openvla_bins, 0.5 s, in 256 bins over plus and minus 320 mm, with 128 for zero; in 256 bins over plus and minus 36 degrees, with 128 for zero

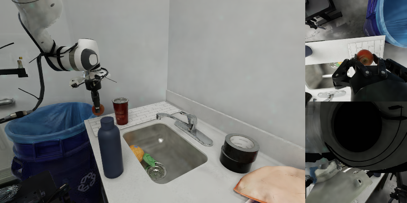R -298 41 802, -2 92 38, -42 -36 83, 62. Camera 447, -1 -93 -36

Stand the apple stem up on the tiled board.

127 141 155 128 128 128 64
